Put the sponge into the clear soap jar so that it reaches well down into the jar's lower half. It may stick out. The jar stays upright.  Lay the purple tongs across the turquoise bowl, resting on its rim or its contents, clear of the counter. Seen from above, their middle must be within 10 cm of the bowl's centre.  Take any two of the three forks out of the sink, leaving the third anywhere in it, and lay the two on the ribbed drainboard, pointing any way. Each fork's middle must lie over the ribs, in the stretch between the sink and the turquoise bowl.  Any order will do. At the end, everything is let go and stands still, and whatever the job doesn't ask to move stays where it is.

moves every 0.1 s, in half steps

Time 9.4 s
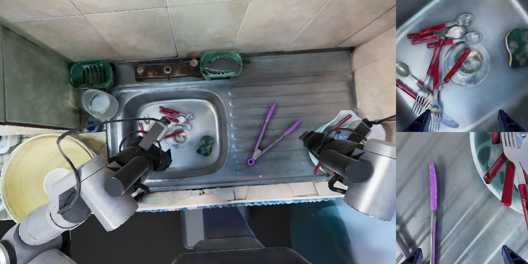C587 R589653248521596520571499429072e637581213 L475656250522592531583500444061e412609193

R450546517499488502500
R453548517499488502507
R454552516499488502507e467524535
R458548514499490502500e469516532
R476530509497494500500
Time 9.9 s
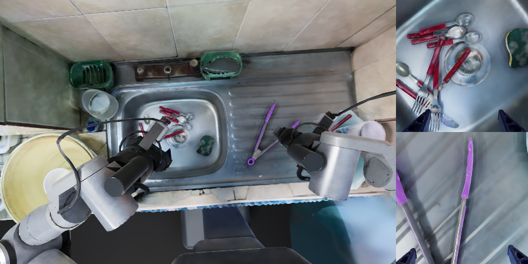C587 R578665252517596521577500436080e629589223 L475656250522592531583500444061e412609193

R478524507497494500507
R478526510500494500507
R478526507500494500500
R485520505499494502500e488500511
R486516504e491494508
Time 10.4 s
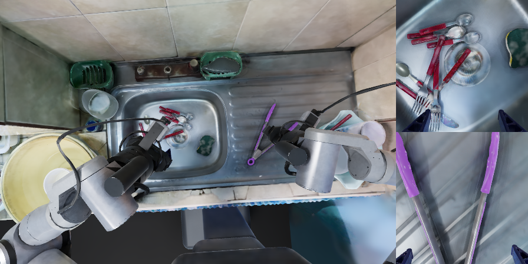C587 R573671254516597521580500440087e625592226 L475656250522592531583500444061e412609193

R493512505
R492510503500498500500
R492510503
R492510503500496500500
R493510502
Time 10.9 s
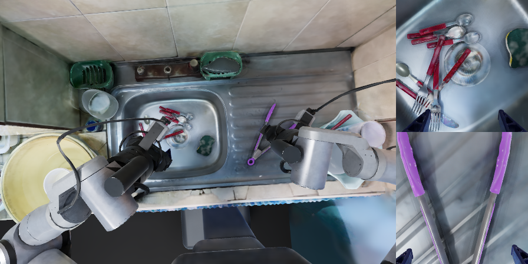C587 R571673255515597521581500441087e624593227 L475656250522592531583500444061e412609193

R493510502
R494506500
hold
Re499490502
Re500490503
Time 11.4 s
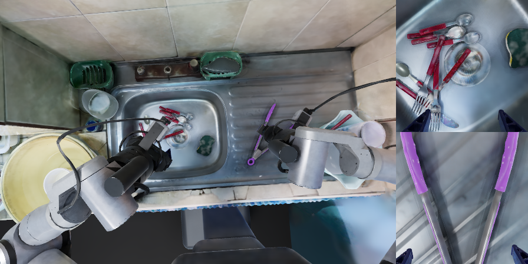C587 R570674255515597521581500442087e623593228 L475656250522592531583500444061e412609193

hold
hold
hold
R502520501
R503538503
R501542498
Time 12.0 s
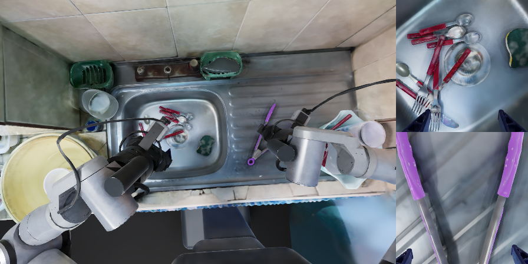C587 R571678255515597521581500442087e623594228 L475656250522592531583500444061e412609193

R500534497
R498526499
R501522498
R500518500
R500512497
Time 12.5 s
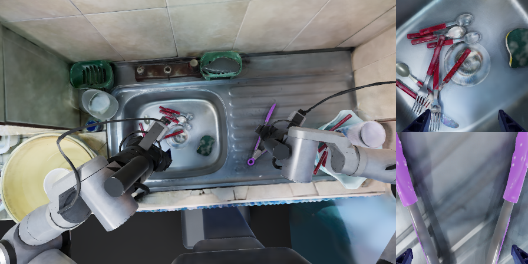C587 R571684256515597521581500441087e622598227 L475656250522592531583500444061e412609193

R498510499
R498512499
R498514499
R498514499
R498510499
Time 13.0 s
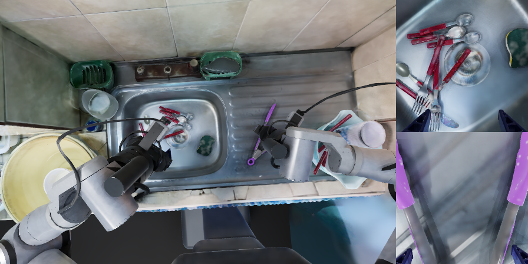C587 R571687256515597521581500441087e622599227 L475656250522592531583500444061e412609193

R498504499500500500460
R498502499500500500460
R498502499500500500460
R498502499500498500460
R498502499500498500460
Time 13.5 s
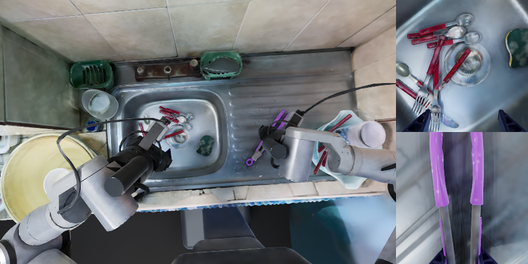C587 R571687256515597521581500441024e622599227 L475656250522592531583500444061e412609193

R498500499500500500472
R498500499500500500480
R498500499500500500480
R498500499500500500480
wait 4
R501454498
R501408498
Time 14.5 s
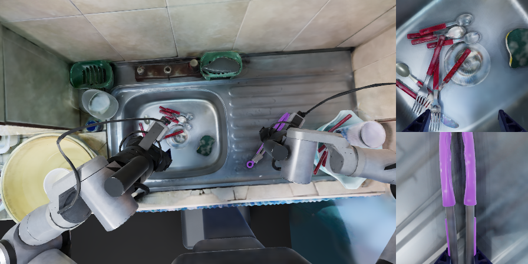C587 R571682254516597520581499441020e623596227 L475656250522592531583500444061e412609193

R509384508
R523388501
R542408492503506500490
R553424488504514498490
R569436478504520498490
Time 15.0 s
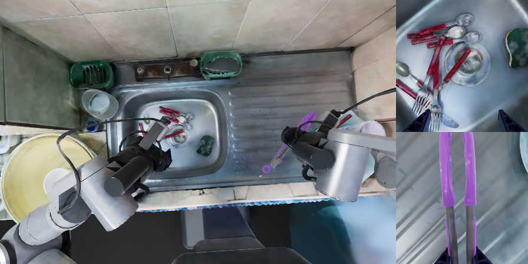C587 R579660252517597519578499437020e630582222 L475656250522592531583500444061e412609193

R578440475504522498490
R571452477503520497490
R560460481504516498490
R560462481504514498490
R536476489501508498490
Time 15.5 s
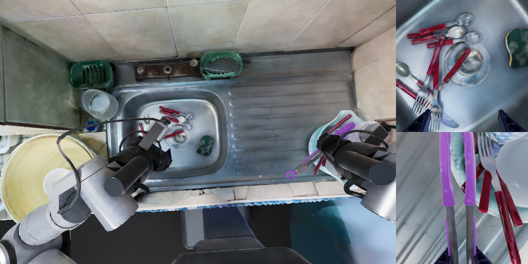C587 R598647245523596518566499425020e641569205 L475656250522592531583500444061e412609193

R535476491501508498490
R550468483503512500490
R561462482504514498490
R537476488501508498490
R536476489501510498490
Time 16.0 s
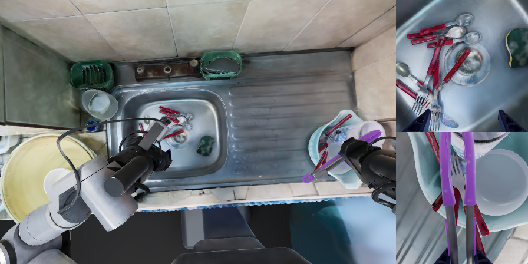C587 R608641241525595517559499419020e644563194 L475656250522592531583500444061e412609193

R549468484503512500490
R561462482504514498490
R538476490501510498490
R538476490501510498490
R551468484501512498490
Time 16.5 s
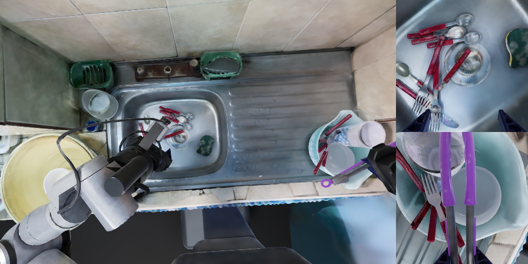C587 R621634236528595514550498414020e644556179 L475656250522592531583500444061e412609193

R558466482504514498490
R539476489503510500490
R530480490503508500490
R530480490501508498490
R531482492501508498490
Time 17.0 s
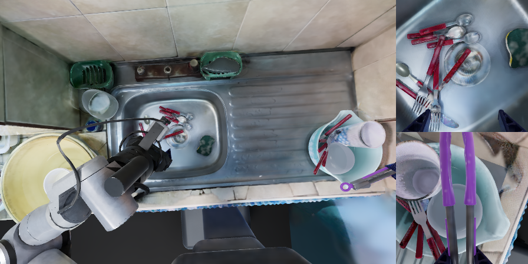C587 R630628232530594513543499410020e642552169 L475656250522592531583500444061e412609193

R524484494501506498490
R520486496
R517488496501504498490
R514490496
R511492496e492488488
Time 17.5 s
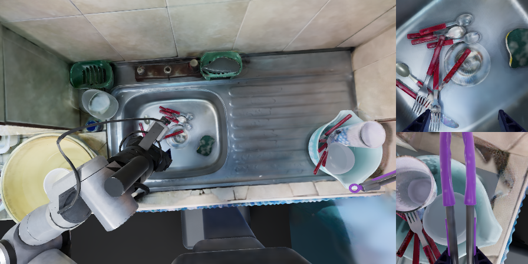C587 R634626231531594513540499408020e641551166 L475656250522592531583500444061e412609193

R511492496502502501490e492488488
R511492499503504500490
R511492499
R508494499
R504496501
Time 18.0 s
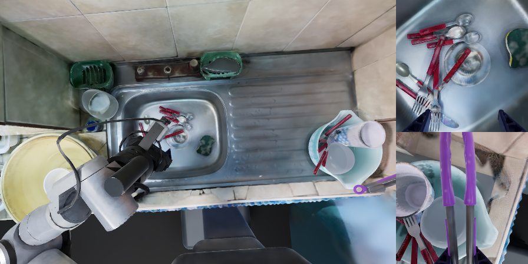C587 R636625230532594513538500408020e640549163 L475656250522592531583500444061e412609193

R502496501
R500496503
R502496501
R502496501
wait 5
R508530499500498500490
R515558498500494500490
